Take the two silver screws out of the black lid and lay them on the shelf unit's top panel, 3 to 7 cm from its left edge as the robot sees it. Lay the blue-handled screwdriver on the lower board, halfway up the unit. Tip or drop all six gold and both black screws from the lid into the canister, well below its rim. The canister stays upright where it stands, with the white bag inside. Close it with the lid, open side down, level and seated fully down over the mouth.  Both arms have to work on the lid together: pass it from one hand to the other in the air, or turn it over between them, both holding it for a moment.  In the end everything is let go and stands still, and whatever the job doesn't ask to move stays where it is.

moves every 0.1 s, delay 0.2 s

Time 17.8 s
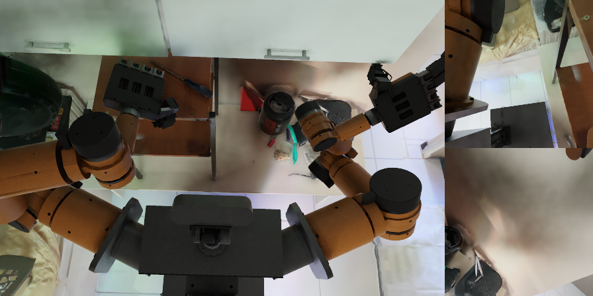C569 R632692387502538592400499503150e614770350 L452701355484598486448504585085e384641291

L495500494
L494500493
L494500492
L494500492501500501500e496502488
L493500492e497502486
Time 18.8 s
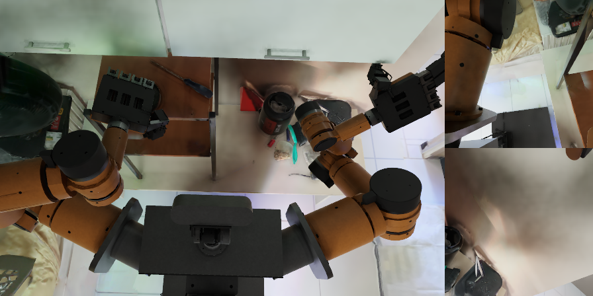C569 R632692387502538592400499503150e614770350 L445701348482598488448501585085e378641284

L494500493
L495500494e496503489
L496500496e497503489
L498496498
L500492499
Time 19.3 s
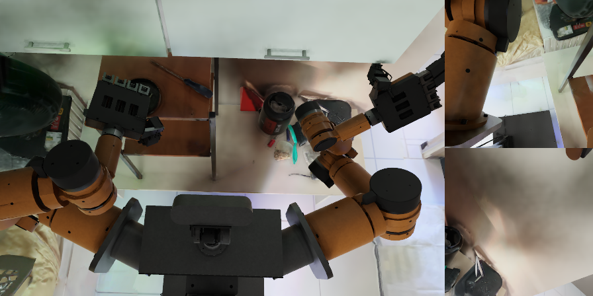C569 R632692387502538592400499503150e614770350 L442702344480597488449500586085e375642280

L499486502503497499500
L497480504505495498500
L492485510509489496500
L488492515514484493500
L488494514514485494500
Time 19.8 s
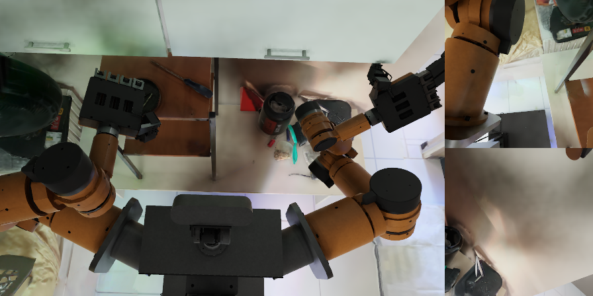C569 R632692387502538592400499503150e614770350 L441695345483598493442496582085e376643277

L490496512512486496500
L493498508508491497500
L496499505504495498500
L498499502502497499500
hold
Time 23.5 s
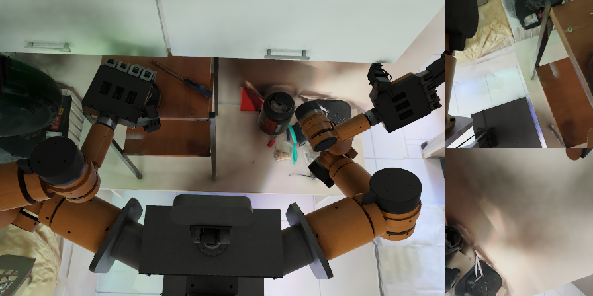C569 R632692387502538592400499503150e614770350 L449698355495600503463496593086e367642282

L499510500
L499503500497500502500
L500498501494500504500
L502496501492500503500
L502495501492500503500
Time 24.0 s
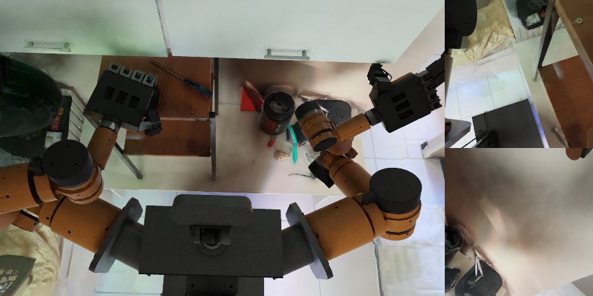C569 R632692387502538592400499503150e614770350 L448703356492600500463497593086e368642282

L502497501492500503500
L501498501493500503500
L501498501496500501500
hold
hold
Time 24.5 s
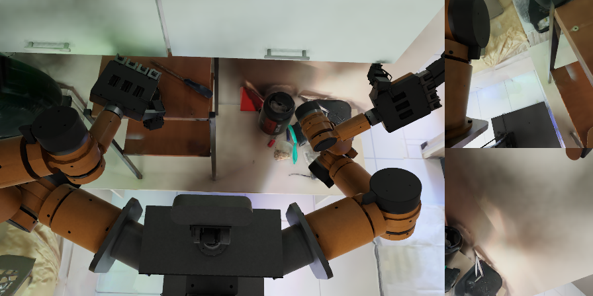C569 R632692387502538592400499503150e614770350 L449701356485598487463506593086e369640292

hold
hold
L498500498
L497500496
L496500494
L495500493
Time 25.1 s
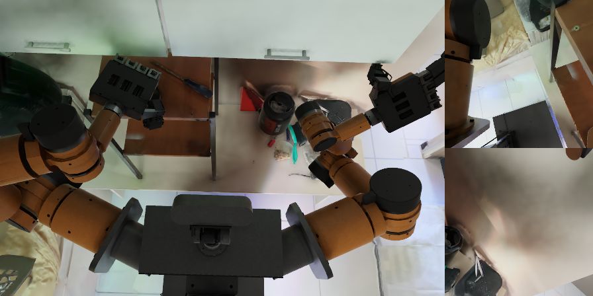C569 R632692387502538592400499503150e614770350 L448701356486598486463507593086e368640292

L495500493
L494500493
L494500492
L494500491
L493500491
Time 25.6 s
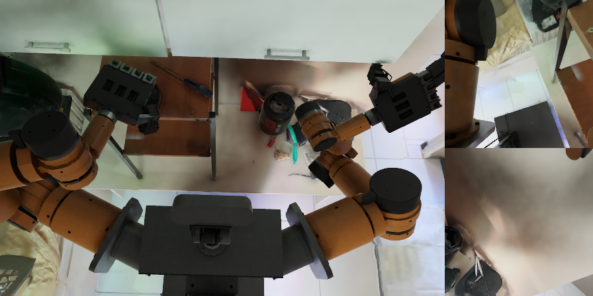C569 R632692387502538592400499503150e614770350 L445701352486598486463507593086e365641290

L493500491
L494501492
L495501492
L495500493e495503489
L495500493e495503489
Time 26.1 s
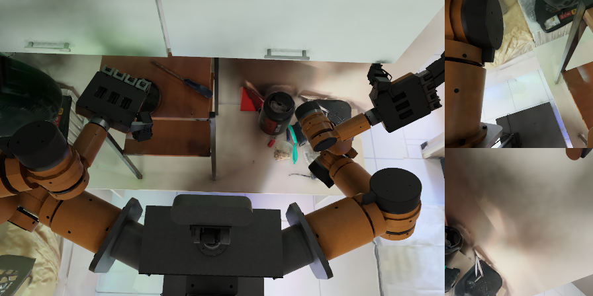C569 R632692387502538592400499503150e614770350 L442701347486598487463507593086e361641288

L495499494
L496500495
L498497497
L500493500
L500486501502499500500
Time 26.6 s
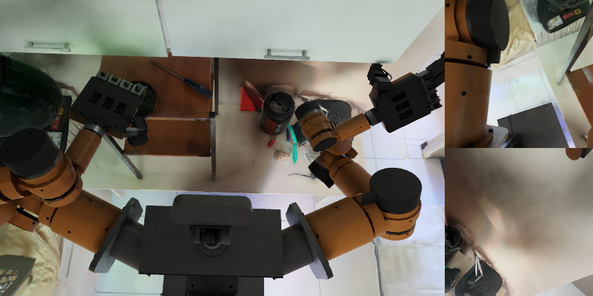C569 R632692387502538592400499503150e614770350 L439702344486598486463507593086e358643284

L499481502503497500500
L499486506508491499500
L498492509513485499500
L496495510515482500500
L495497511516481500500
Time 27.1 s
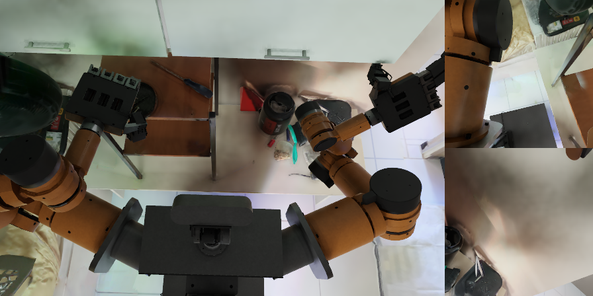C569 R632692387502538592400499503150e614770350 L439695345488599492456502590086e362643281

L496498510514484501500
L497498508511488501500
L498499505507492500500
L499499503504495500500
hold
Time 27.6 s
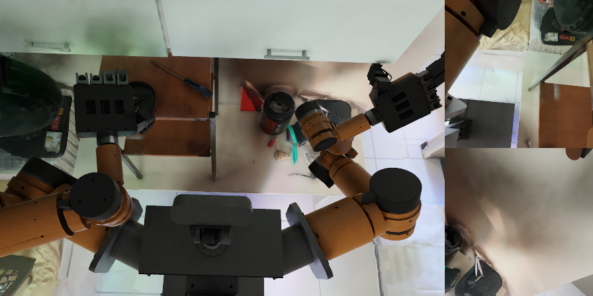C569 R632692387502538592400499503150e614770350 L437693351488598515430481568086e384649265

hold
hold
hold
L501501499499499498460
L501503499498498497460
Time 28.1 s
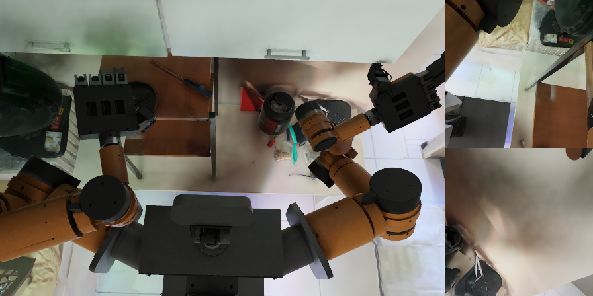C569 R632692387502538592400499503150e614770350 L436693352488598517427479566086e387650264

L501506499496496494479
L502508499493494492478
L502510500494495493500e503492518
L501511500496497494500e501493516
L500510500497498498500
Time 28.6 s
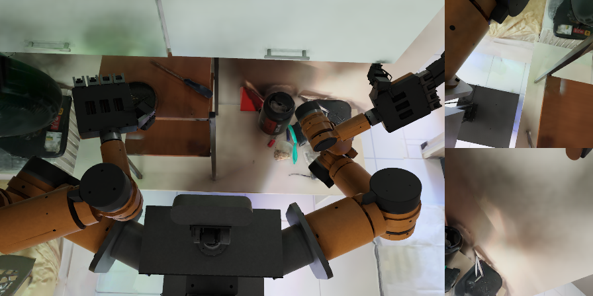C569 R632692387502538592400499503150e614770350 L437696351497600509421492561024e389649267

L500508501
L500508502
L499507503
L499506504
L499505504e500496510
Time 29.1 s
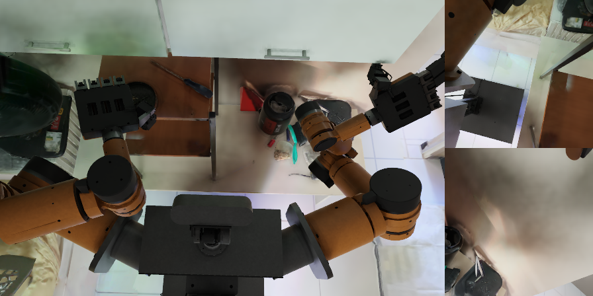C569 R632692387502538592400499503150e614770350 L437700352500600506420497559024e390647271

L500502502e499496509
hold
hold
hold
L500500500500500500484
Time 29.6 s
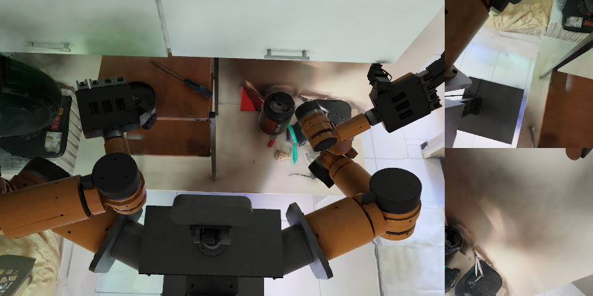C569 R632692387502538592400499503150e614770350 L437702353500600506420497559024e390647274

L500500500500500500484
hold
L500500500500500500505
hold
hold
hold
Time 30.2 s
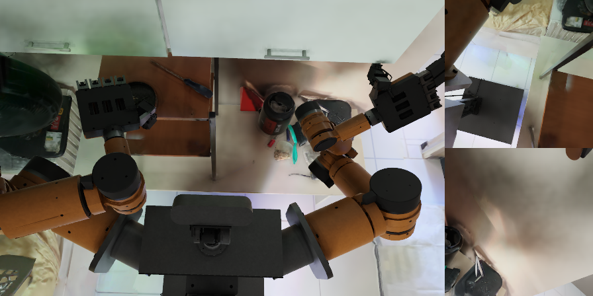C569 R632692387502538592400499503150e614770350 L437702353500600506420497559004e390647274

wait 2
L500495499
L500491498
L493484500500497500500
L487478503500494500500
L471487511499485501500
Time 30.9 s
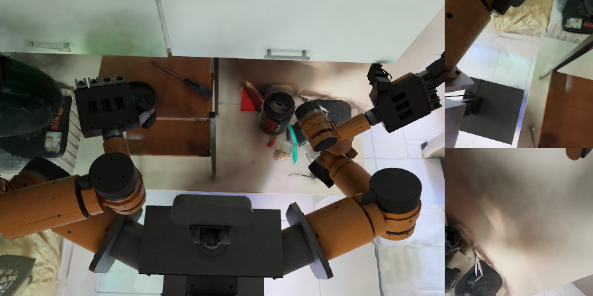C569 R632692387502538592400499503150e614770350 L436699353499600505419496558004e390646274

L455498518498477503500e514496526
L460509518498480503500e514496528
L468518515498484503500
L483521509499491502500
L497522503
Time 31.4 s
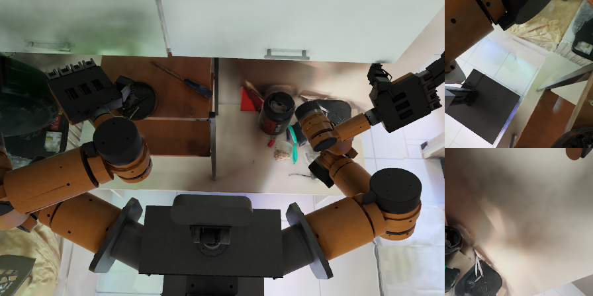C569 R632692387502538592400499503150e614770350 L419697360495600503405494531004e394645283

L500516501
L500510501e500497512
L500505500e498497511
L500502499
hold
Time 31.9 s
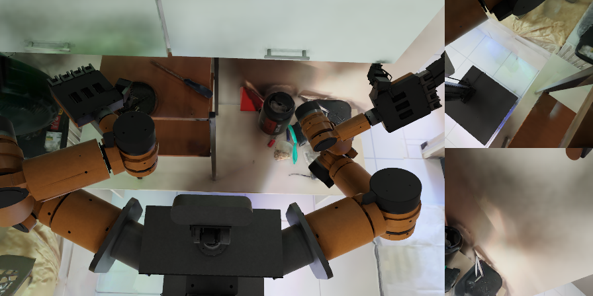C569 R632692387502538592400499503150e614770350 L416705362493600502404493526004e398645288

hold
L500493498500500500540
L500486496500500500540
L500485493500500499540
L500485489500500499540
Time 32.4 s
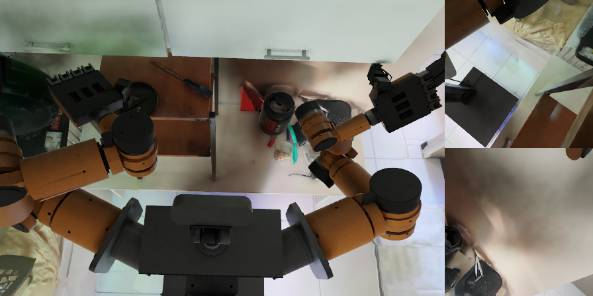C569 R632692387502538592400499503150e614770350 L416703362493600501404493526039e397645288

L511481484497511503520
L522478481493521506500e474494494
L527482484491525506500e471492501
L530489487490528506500
L528489489491527506500
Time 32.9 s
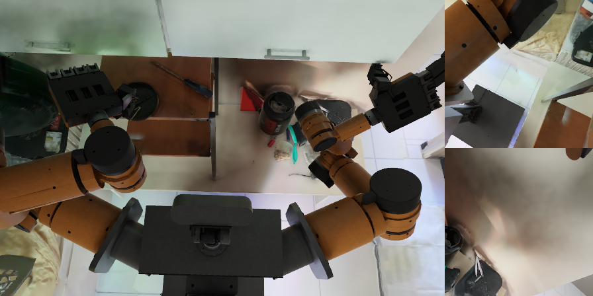C569 R632692387502538592400499503150e614770350 L422694353486599496412489547086e388643285

L528489489490527506500
L528491489490526506500e477498502
L527491489491525505500e481499501
L518497493494517503500
L509504497496509502500
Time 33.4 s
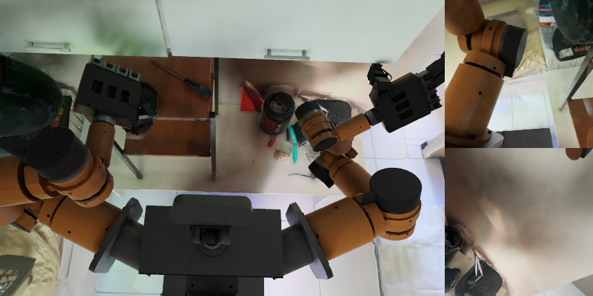C569 R632692387502538592400499503150e614770350 L437688346467594490450492586085e376640287

L504503498498504501500e498501493
Le500502489
hold
hold
hold
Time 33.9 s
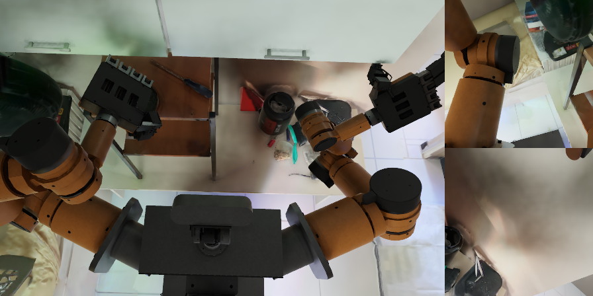C569 R632692387502538592400499503150e614770350 L441688345463592490462495592085e372640288

hold
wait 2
L501504501
L501509503
L502518505
L503525506e506503489
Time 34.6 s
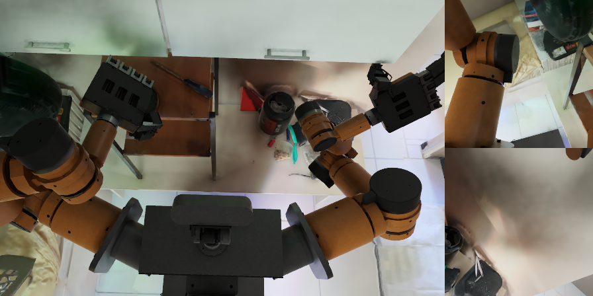C569 R632692387502538592400499503150e614770350 L441689345463593490462495592085e372640287

L502520505e505503487
L500513504
L500511501
L499508500
L499504498
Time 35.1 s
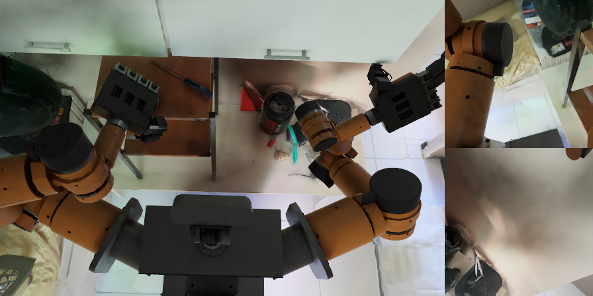C569 R632692387502538592400499503150e614770350 L443699347464593490462495592085e374641285

L500501496
L500500495
L500499495
L500498495497500501500
L500497496494500502500
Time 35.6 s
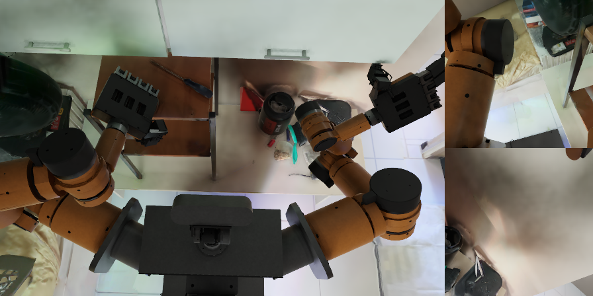C569 R632692387502538592400499503150e614770350 L442701346463592490462495592085e374641284

L500493499497500501500
L500490501e500501497
L500484501502496498500
L498478501505493496500
L496488504511488492500
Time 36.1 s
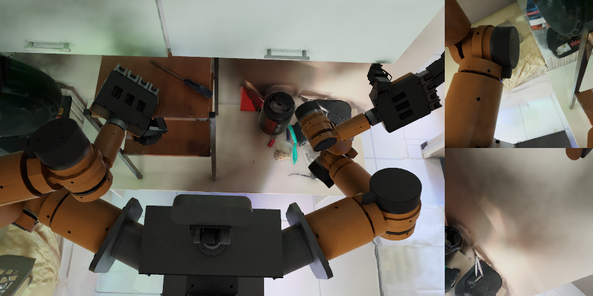C569 R632692387502538592400499503150e614770350 L442697345462591486461498592085e375642284

L494499506516481489500
L491501507518479490500
L491502507518479489500
L492502506516482491500
L494501505513485493500
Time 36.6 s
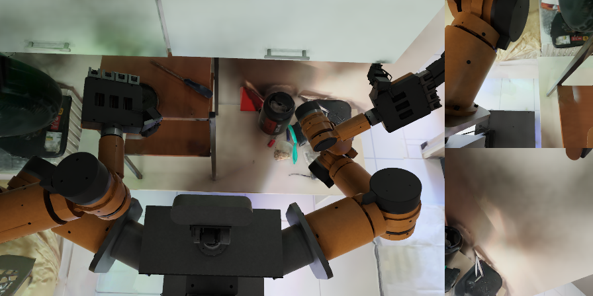C569 R632692387502538592400499503150e614770350 L440693348484599501433489573085e384647270

L496501503508490495500
L498501502505494497500e510501505
L499500501503497498500e505497507
hold
hold
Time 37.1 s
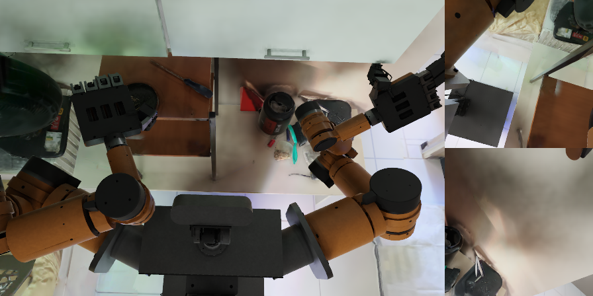C569 R632692387502538592400499503150e614770350 L437694350494599516417486555085e395653263

hold
L500503499500501502460
L500506498499502504460
L500509497499503506479
L501513496500503507478
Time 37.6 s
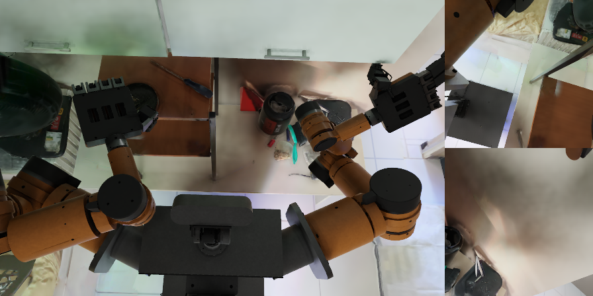C569 R632692387502538592400499503150e614770350 L437695350493598516418485555045e395653264

L500511498500501504500e503495509
L500508500e501492514
L500509502
L499508504
L500506504
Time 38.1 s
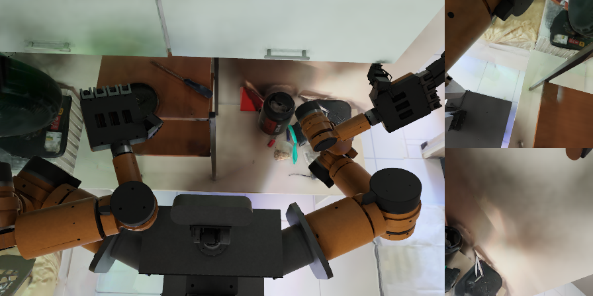C569 R632692387502538592400499503150e614770350 L437700349486598516421479558023e396652266

L500505503e501495511
L499503502e500495510
L500501500
hold
hold
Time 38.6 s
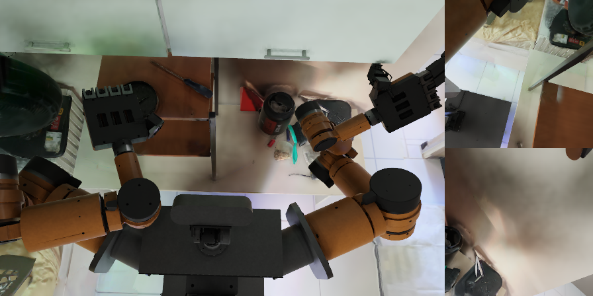C569 R632692387502538592400499503150e614770350 L437703350486598516421479558023e397651269

hold
hold
L500500500500500500493
L500500500500500500493
hold
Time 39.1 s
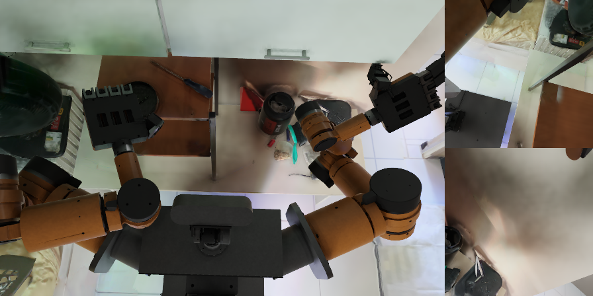C569 R632692387502538592400499503150e614770350 L437703350486598516421479558023e397651269

hold
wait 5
L500500500500500500494
L500500500500500500494
hold
hold
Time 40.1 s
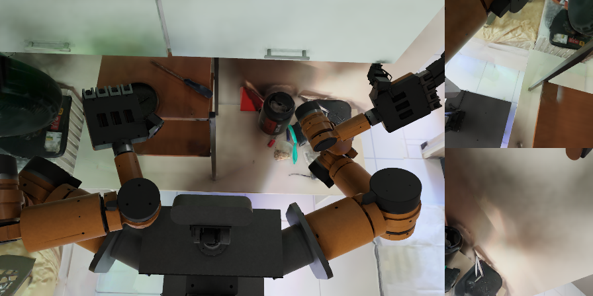C569 R632692387502538592400499503150e614770350 L437703350486598516421479558009e397651269

hold
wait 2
L500500499
L499499497
L499498497e497495507
L500499498e498495510
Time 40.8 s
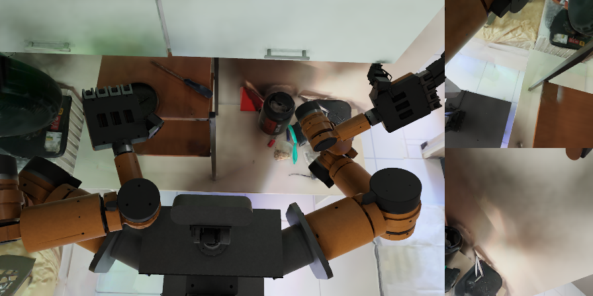C569 R632692387502538592400499503150e614770350 L437702350486598516421479558009e397650269

L500500498
hold
hold
hold
hold
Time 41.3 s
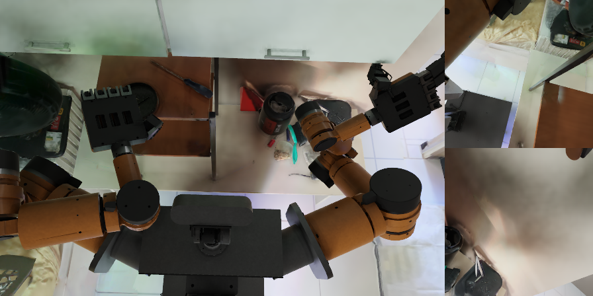C569 R632692387502538592400499503150e614770350 L437702349486598516421479558009e396649271

L499499497
L498497493
L499489494498503501500
L500483496496506502500
L501484499493508503500e475488514
L502487500491511504500e473487518
L502492500493508503500
